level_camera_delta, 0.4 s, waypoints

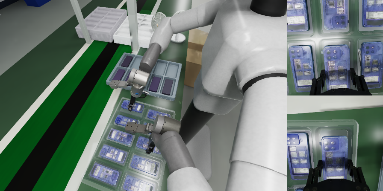R -67 663 406, -19 98 6, 31 0 95, 55. L 29 664 183, -19 98 6, 29 0 96, 55. Camera 714, 0 81 58, 100 0 0

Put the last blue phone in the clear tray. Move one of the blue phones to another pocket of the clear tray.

R498503500500501500459 L501503500500501500460
